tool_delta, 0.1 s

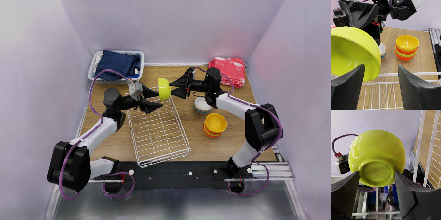R 35 591 458, -98 2 20, 2 100 -3, 58. L -27 588 390, 97 -9 23, 23 -2 -97, 56. Camera 855, 0 87 49, 100 0 0

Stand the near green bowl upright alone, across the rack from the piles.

R501503500499500501488 L496501508500499499501
